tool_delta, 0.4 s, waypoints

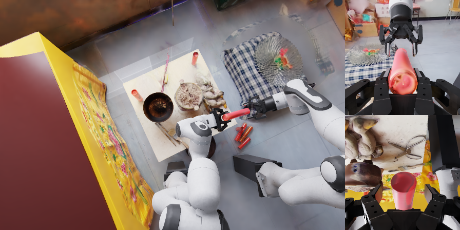R 427 1098 160, -85 47 -25, 28 0 -96, 67. L 299 1046 120, 86 44 25, 27 1 -96, 35. Camera 1285, -1 99 12, 100 1 0

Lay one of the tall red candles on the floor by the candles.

R506501505501502500498 L499500500500500500465
